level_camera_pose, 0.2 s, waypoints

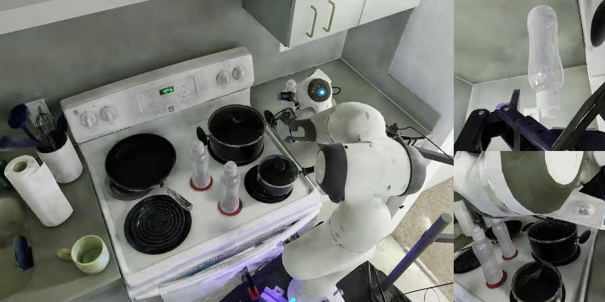R 256 924 1046, -2 71 71, -100 0 -2, 88. Camera 1147, 0 76 65, 100 0 0
R564731512498571571400500498088

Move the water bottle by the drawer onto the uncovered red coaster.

R564739519499571571400500498089
